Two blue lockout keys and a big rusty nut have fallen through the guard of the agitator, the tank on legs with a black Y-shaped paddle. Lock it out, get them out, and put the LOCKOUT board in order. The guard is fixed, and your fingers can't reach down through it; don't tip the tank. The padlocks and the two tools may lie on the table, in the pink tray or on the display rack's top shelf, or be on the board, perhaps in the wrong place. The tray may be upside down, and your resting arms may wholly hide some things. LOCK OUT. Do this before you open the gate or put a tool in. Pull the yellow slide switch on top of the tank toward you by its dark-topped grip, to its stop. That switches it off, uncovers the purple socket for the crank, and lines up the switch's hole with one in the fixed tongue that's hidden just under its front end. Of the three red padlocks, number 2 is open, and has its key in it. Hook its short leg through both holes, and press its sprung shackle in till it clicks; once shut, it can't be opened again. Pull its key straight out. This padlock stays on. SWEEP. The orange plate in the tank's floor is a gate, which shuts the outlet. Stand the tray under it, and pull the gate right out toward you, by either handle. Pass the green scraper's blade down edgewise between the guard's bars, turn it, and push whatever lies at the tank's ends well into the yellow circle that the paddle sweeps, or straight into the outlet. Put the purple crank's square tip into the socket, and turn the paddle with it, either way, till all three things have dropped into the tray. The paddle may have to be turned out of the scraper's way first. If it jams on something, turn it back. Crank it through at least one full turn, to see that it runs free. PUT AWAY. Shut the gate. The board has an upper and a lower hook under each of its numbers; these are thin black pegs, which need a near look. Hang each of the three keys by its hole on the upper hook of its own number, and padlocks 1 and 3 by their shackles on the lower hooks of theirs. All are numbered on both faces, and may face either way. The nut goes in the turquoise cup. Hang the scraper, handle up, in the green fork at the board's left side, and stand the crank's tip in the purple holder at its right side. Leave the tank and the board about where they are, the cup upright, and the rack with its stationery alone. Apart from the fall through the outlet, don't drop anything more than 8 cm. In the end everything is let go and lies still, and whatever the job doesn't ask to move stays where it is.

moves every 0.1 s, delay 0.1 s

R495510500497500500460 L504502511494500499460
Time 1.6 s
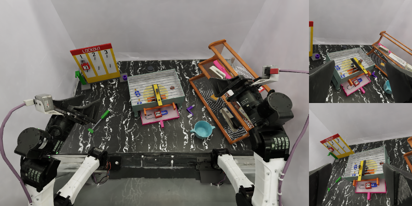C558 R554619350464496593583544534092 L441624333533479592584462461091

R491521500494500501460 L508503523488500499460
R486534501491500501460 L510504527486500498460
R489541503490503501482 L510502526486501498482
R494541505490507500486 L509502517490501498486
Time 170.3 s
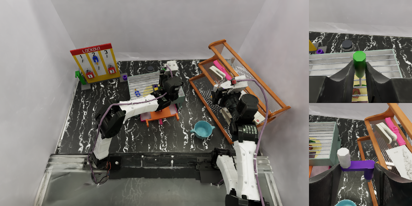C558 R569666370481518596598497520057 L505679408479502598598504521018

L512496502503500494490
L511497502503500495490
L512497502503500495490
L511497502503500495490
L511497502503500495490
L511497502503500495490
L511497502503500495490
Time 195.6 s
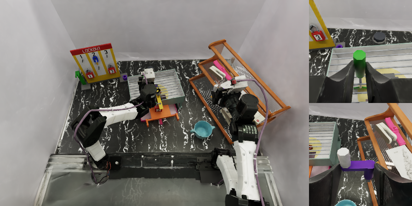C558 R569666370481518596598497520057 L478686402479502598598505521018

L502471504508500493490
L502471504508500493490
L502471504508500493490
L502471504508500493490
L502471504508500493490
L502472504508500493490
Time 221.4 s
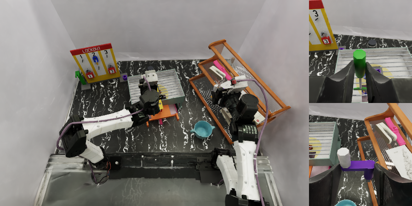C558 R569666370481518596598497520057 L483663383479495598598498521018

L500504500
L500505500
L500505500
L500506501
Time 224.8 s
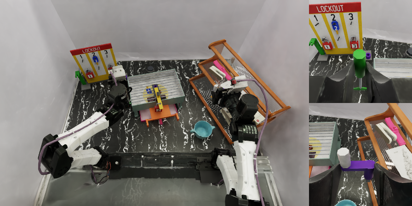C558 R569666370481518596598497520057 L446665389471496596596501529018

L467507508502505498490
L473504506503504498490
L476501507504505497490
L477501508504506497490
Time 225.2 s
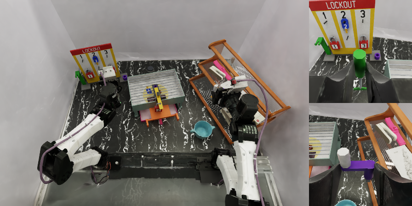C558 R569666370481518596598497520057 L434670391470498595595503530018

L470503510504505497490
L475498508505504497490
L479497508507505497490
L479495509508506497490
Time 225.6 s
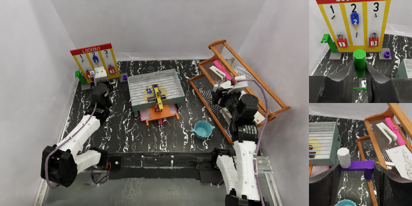C558 R569666370481518596598497520057 L423676393468502595595504531018

L471497511509505497490
L476492509509504497490
L479492511509505497490
L479494513509506498490
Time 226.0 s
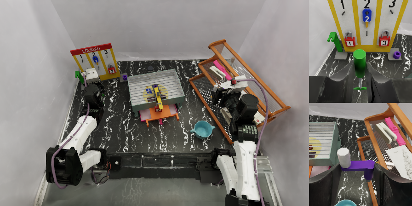C558 R569666370481518596598497520057 L412680395467503594594503533018

L472498515509506498490
L476496512508504499490
L479494513509506499490
L479490514510506500490
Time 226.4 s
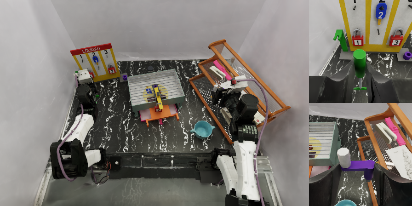C558 R569666370481518596598497520057 L402686397467505594594501533018

L471492515511506500490
L475492512509504500490
L477491512510505501490
L477489514510505502490
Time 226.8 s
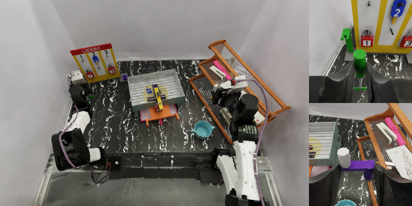C558 R569666370481518596598497520057 L391691400466507594594499534018

L470490516511505502490
L474487513510504502490
L478479517511504503490
L483469520513505504490
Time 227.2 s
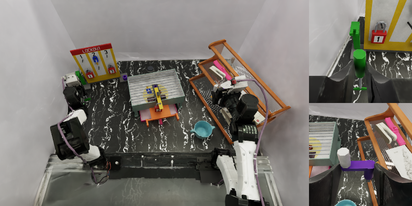C558 R569666370481518596598497520057 L381699401466511594594497534018

L483466523514505505490
L482468521513504505490
L485469517512503505490
L491467518512504505490
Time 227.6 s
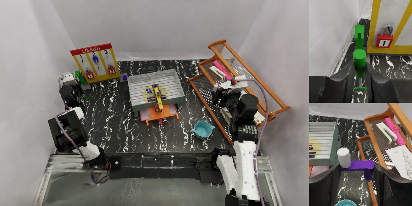C558 R569666370481518596598497520057 L377700405468509594595497532018

L495465518512504505490
L496465518512503505490
L496466518511503505490
L495467517511502505490
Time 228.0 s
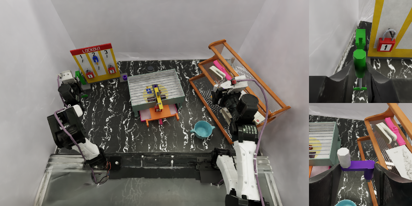C558 R569666370481518596598497520057 L376700408470507595595496531018

L496467518511503504490
L497468515511502504490
L498469513510502504490
L499469510510502504490
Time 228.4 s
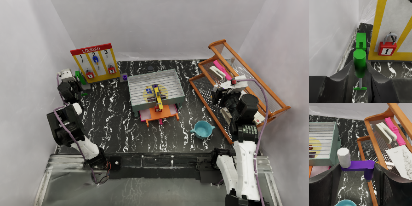C558 R569666370481518596598497520057 L375700411470507595595496530018

L499468509510502505490
L499469509510502504490
L499469509510502504490
L499471508510502504490
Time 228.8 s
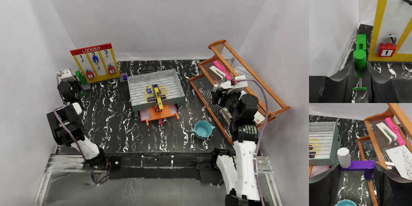C558 R569666370481518596598497520057 L374697412471504595595496530018

L500479505507501503490
L501490502504501502490
L501497500
hold
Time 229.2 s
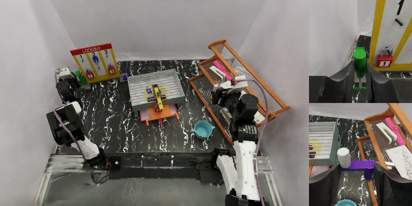C558 R569666370481518596598497520057 L374691414472497596596497528018

L500502499
L500503499
L500503499
L500503499
L500503499
L500503499
L500503499
L500503499
L500503499
L500503499
L500503500
L500503500
L500502499
L500503499
L500503499
L499503505
L498504509
L497504512
L495499513
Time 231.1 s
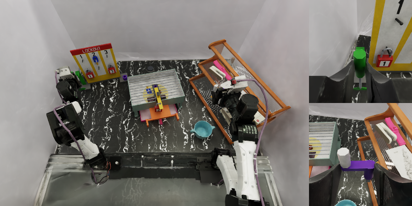C558 R569666370481518596598497520057 L374694414472499596596497528018

L495493513
L496489512502501501490
L497491512
L497493512
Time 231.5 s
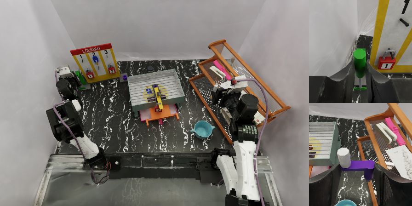C558 R569666370481518596598497520057 L372693417472498596596497528018

L498495511
L499495509
L500495506
L501494505
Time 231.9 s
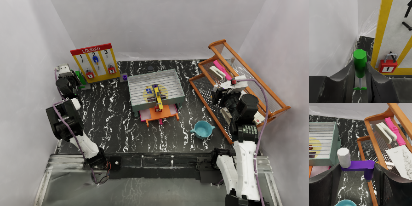C558 R569666370481518596598497520057 L372693419472498596596497528018

L501494505
L501494505
L501495504
L501497503
L501499502
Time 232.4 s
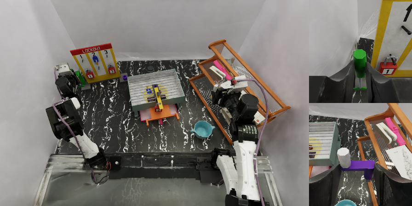C558 R569666370481518596598497520057 L372692420472497596596497528018

L501501501
hold
L501500504501501501490
L501499508
L500498509
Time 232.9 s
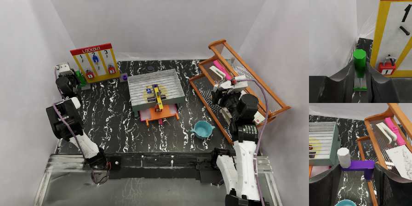C558 R569666370481518596598497520057 L372693421473498596596497527018

L499496508
L499494506
L499495505
L499496507
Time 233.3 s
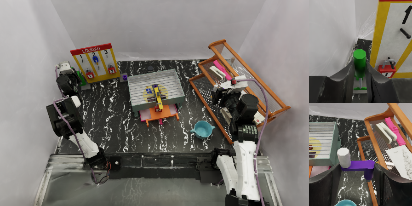C558 R569666370481518596598497520057 L372692423474497596596497526018

L499497508
L498497510502501501490
L498497510
L499498507
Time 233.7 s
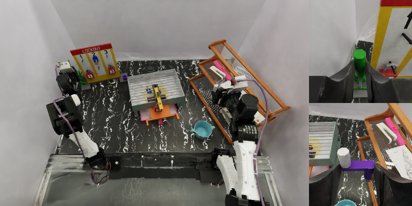C558 R569666370481518596598497520057 L371692426473497596596497527018

L500497504
L501496501
L501495501
L500495501
L500495501
L500496501
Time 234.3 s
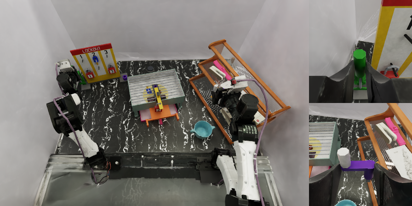C558 R569666370481518596598497520057 L371693427474497596596497526018

L501496500
L501497500
L500497500
L500497500
L500498500
hold
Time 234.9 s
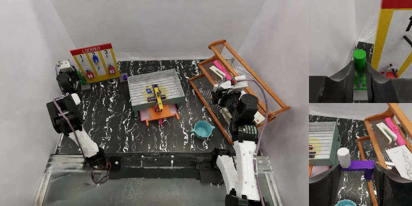C558 R569666370481518596598497520057 L371692427474496596596497526018

hold
L500503500
L500507500499500499490
L500510500
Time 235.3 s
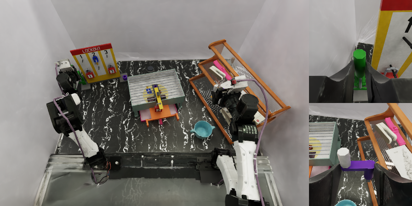C558 R569666370481518596598497520057 L371691427474495596597498526018

L500514499497500498490
L500516499496500498490
L500518499495500498490
L500518499495500498490
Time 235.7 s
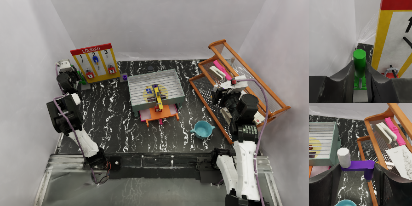C558 R569666370481518596598497520057 L371692427474495596597498526018

L500518498495500498490
L500517498496500498490
L500516498496500498490
L500516498496500498490
L500516498496500498490
L500515498496500498490
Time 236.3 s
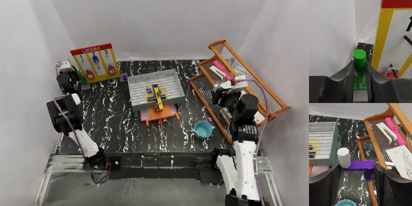C558 R569666370481518596598497520057 L371693427474495596597498526018

L500514498496500498490
L500512498496500498490
L500512498497500498490
L501511498497500498490
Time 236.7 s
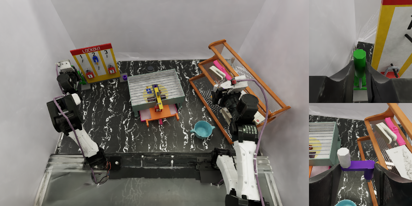C558 R569666370481518596598497520057 L371694427474496597597497526018

L501510498497500499490
L501507497
L501504498
L501503498
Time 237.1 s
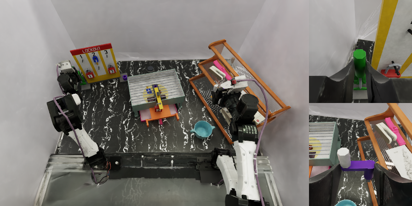C558 R569666370481518596598497520057 L371696427474498597597497526018

hold
hold
L500498499
L500497500
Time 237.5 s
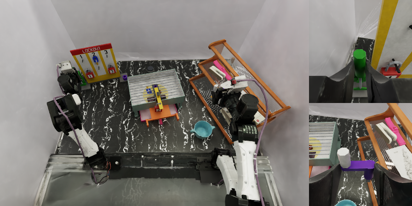C558 R569666370481518596598497520057 L371697427474499597597497526018

R488501501501500500490 L500498500500500500523
R475502503502499499490 L500498500500500500523
R463503505503499498490 L500498500500500500521
R461504506504501499490 L499497500
R467504509505506500490 L502496489
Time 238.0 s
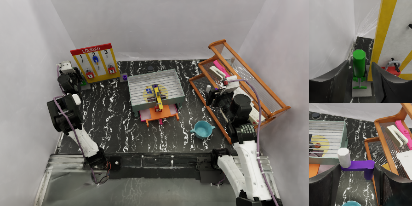C558 R557667369472517595595494529057 L371697427475500597597497525040

R470504512505508500490 L504496478
R479503513504509501490 L505495475
R478501513505509501490 L509487476503502502500
R475499512506508503490 L512483479505504502500
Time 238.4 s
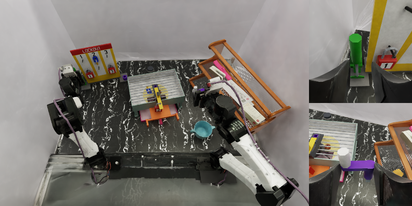C558 R546669372473516595595491529056 L375700421476503597597496524040

R467499510507506503490 L515486476504506502500
R461501509506504504490 L521486479505510502500
R462500510506505504490 L527484484505513503500
R462498510506505505490 L532483488505516503500
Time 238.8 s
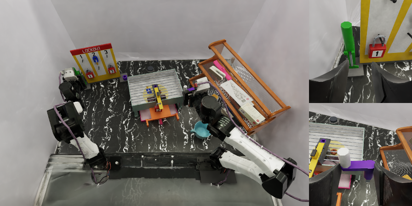C558 R532671374472513595595489529057 L381700414484504599599495516040

R474497507506505505490 L525485492505513503500
R474492506506504506490 L527486492505514503500
R471490506507504507490 L529488491504515502500
R461493507506502507490 L535489489503518502500
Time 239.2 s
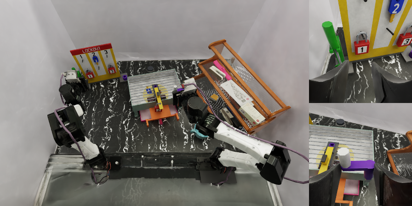C558 R522673376474510596596489527057 L388699411497503600600495503040

R455493507505501507490 L541487487504520503500
R455487507506501508490 L546489486503523503500
R465481506507502509490 L541493487502520502500
R467481505506502509490 L544495487502521502500
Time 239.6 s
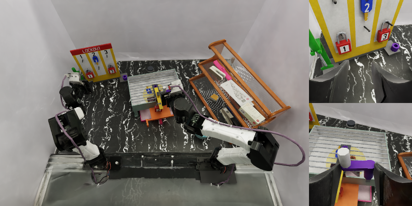C558 R508677378472508596595490529057 L399696408516500599599495484040

R469484505505502509490 L546497486501522502500
R473485504504501508490 L542499487500520502500
R475489506504501507490 L544498486500521502500
R480492509503501505490 L545499485500522502500
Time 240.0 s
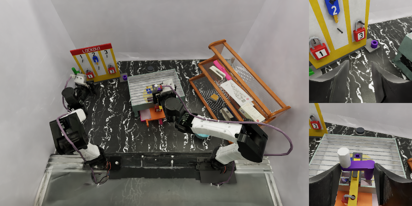C558 R499676380471504596595493529056 L411694405534499594594496466040

R483492509503501505490 L540501485500519501500
R486493511502500504490 L542502484499521501500
R491494513502500504490 L543502483499521501500
R494493513502500504490 L539501485499519501500
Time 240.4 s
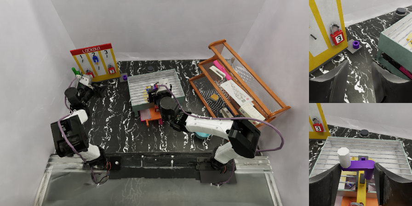C558 R495677383472503596596494528057 L423694402552499586585496448040

R494494515502500503490 L542501484500520502500
R494495517501500503490 L543502483499521502500
R493495515501499503490 L538503485499519501500
R493494510501499503490 L539502484499520501500
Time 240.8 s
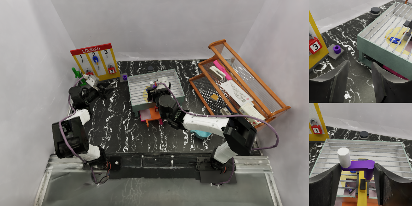C558 R494678387473503596596494527057 L436694398568500573573496432040

R495493505501499503490 L537501485500519501500
R495492502501499503490 L536500486500518501500
R495491502502499503490 L526499490500513501500
R496492502501499503490 L520499493500511501500
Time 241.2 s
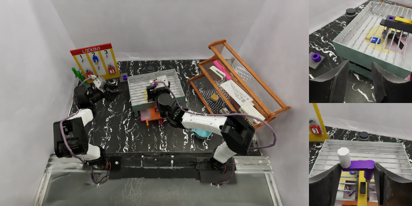C558 R494678388473503596596494527057 L447694393580500560560496420040

R496492502501499503490 L516499496500509501500
R496493502 L517498496500509501500
R498496501 L516497498501508501500
L513496500501507501500
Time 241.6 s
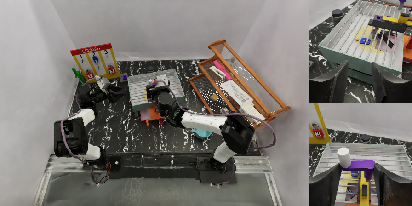C558 R493676388472501596596496528057 L452694391585500553553495416040

L511496501501506501500
L510497501501506501500
L510498501500505501500
L510499501500505501500
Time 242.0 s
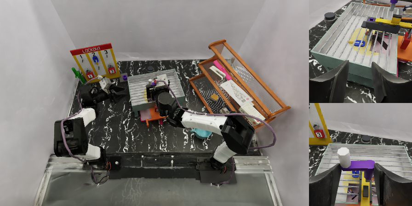C558 R493676388472501596596497528057 L455694390587500549549496413040

L507499503500504501500
L504499504
L502499505
L502500505
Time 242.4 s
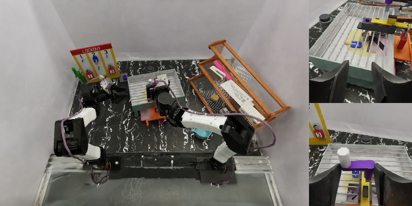C558 R493676388472501596596497528057 L456693389589500547546496412040

L501500505
L501500505
L501500505
L501501503
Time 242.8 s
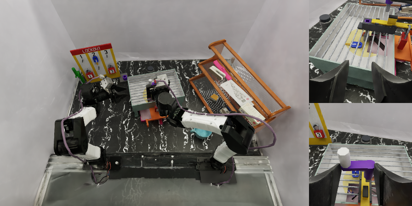C558 R493676388472501596596497528057 L456693390589501546546497411040

hold
hold
hold
hold
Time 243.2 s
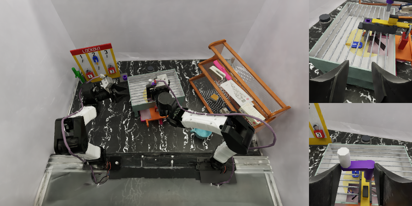C558 R493676388472501596596497528057 L457694390589501546546496411040

R497506510500502498490
R494509519499503498490
R493509520499503498490
R493503520500503499490
R493496517
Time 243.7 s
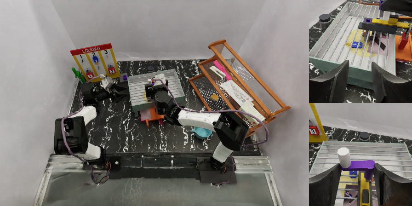C558 R492682394475505597597494525057 L457694390589501546546496411040

R492493516501502501490
R493495515
R494495511
R495497508501501500490
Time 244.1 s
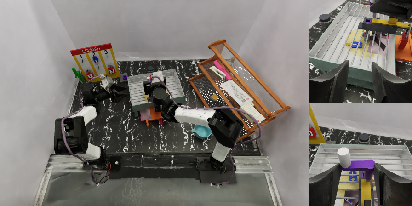C558 R490683398477505597597494523057 L457694390589501546546496411040

R496498507
R496497506
R496496506501501500490
R496498506
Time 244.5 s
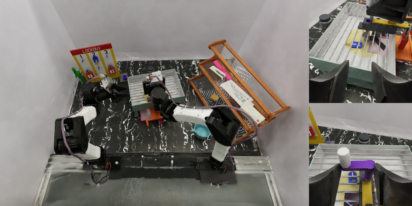C558 R490684399478505597597494523057 L457694390589501546546496411040

R496499506
R498498504
R499495503
R499495503
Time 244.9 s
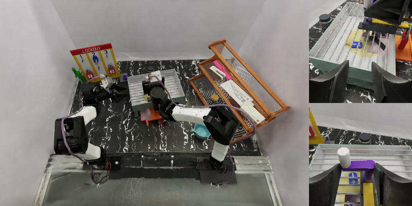C558 R489685400478505597597493522057 L457694390589501546546496411040

R499495503
R499495503
R499496502
R499496501
R500497500
hold
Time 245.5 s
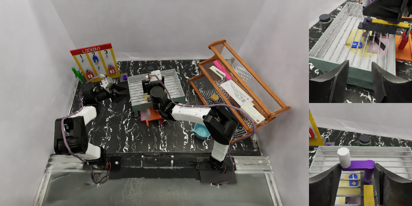C558 R489684401478504597597494522057 L457694390589501546546496411040

hold
hold
hold
R500502501499500499490
R500504502
